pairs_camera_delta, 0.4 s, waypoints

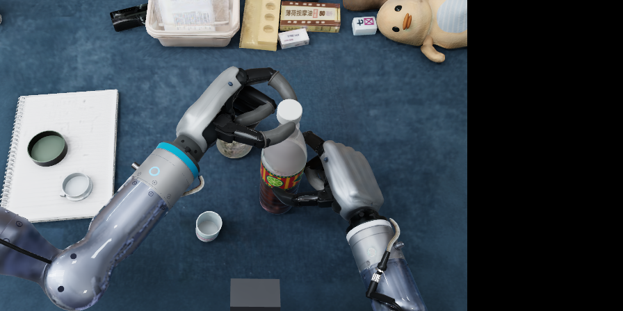R 83 27 689, -85 -9 51, 35 -82 44, 59, tips 15 78 128, 16 126 150, -9 77 98, -18 85 79, -40 99 86. L 68 -51 559, 100 9 -5, 10 -87 49, 27, tips -18 90 107, -3 118 138, 9 86 83, 29 82 79, 45 94 67. Camera 716, -1 -49 -87

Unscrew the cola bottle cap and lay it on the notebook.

R: grip=-37 thumb thumb_x=+0 thumb_y=+0 thumb_z=+0 index index_x=+0 index_y=+0 index_z=+0 | L: position x=-1 y=-1 z=+0 rotation rx=+0.0 ry=+0.0 rz=-0.2 grip=-27 thumb thumb_x=+0 thumb_y=+0 thumb_z=+0
